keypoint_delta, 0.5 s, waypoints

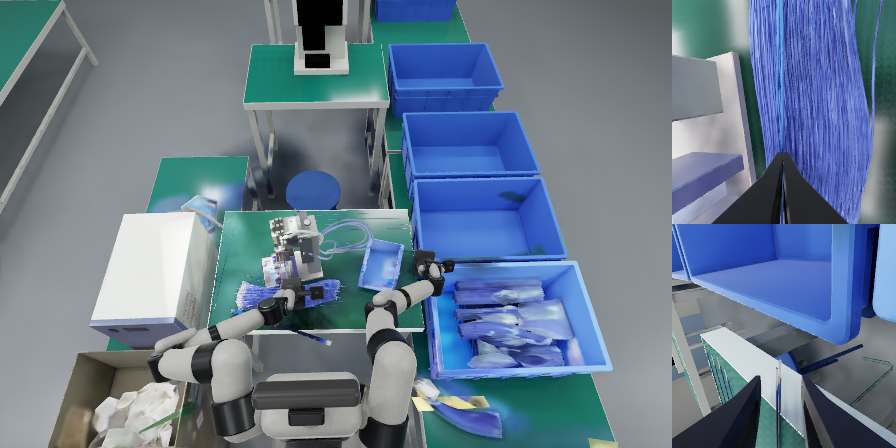R 325 1284 662, 3 62 79, -8 79 -61, 25. L -116 1240 493, 29 85 44, 7 44 -89, 1. Camera 1288, 0 85 53, 100 0 0

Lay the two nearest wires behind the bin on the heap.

R501504509498499499498493505 L499501501500497504501501496
